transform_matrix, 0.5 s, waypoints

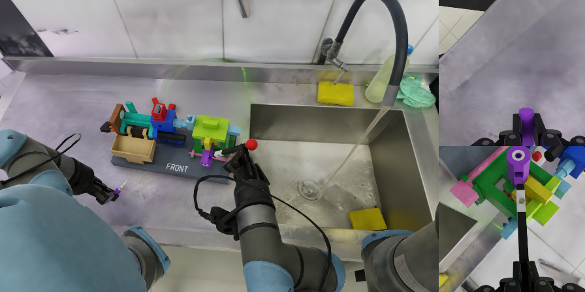R 381 6 430, 94 20 -29, 8 69 72, 10. L 294 360 289, 4 -27 -96, 60 78 -19, 15. Camera 73 10 1020, 47 8 -88, 9 -100 -4
right matrix: -0.342 0.077 0.937 0.381 0.696 0.690 0.197 0.006 -0.631 0.719 -0.290 0.430; gripper: 0.010
left matrix: -0.801 0.598 0.038 0.294 0.569 0.778 -0.266 0.360 -0.189 -0.192 -0.963 0.289; gripper: 0.015

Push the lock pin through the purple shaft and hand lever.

right matrix: -0.341 0.077 0.937 0.381 0.696 0.691 0.197 0.006 -0.632 0.719 -0.289 0.430; gripper: 0.000
left matrix: -0.968 0.246 -0.046 0.318 0.205 0.676 -0.708 0.170 -0.143 -0.694 -0.705 0.322; gripper: 0.000
